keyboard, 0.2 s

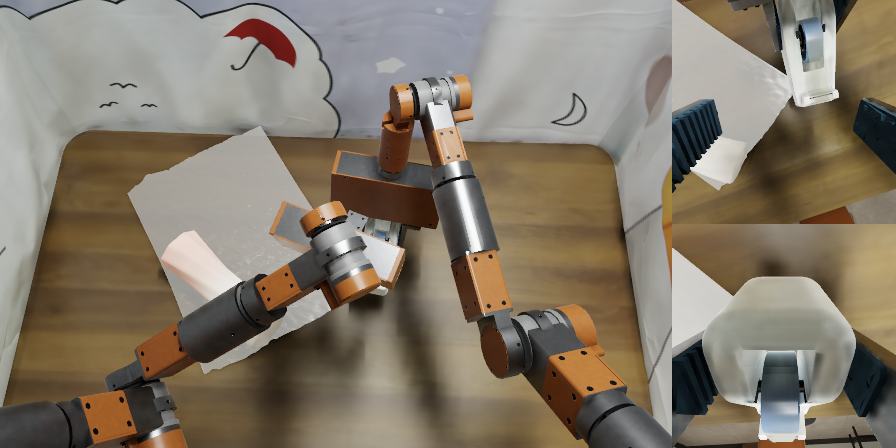R 70 957 411, -3 98 -18, 98 -1 -20, 55. L 16 876 339, 10 97 23, 92 0 -40, 87. Camera 1055, 0 91 41, 100 0 0

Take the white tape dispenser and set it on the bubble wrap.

R> a17 f1 s1 e7 x40 L> s1
